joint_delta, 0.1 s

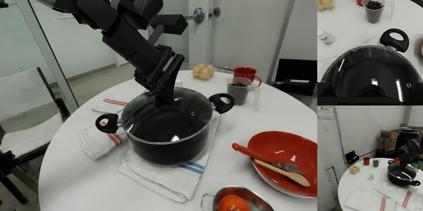R joints -9 138 100 -13 0 0, 560 -89 152, 63 -9 -77, -15 -99 -1, 42. Camera 332 -357 356, 52 66 -54, 73 -67 -11

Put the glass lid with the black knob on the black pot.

R500510511489500501458
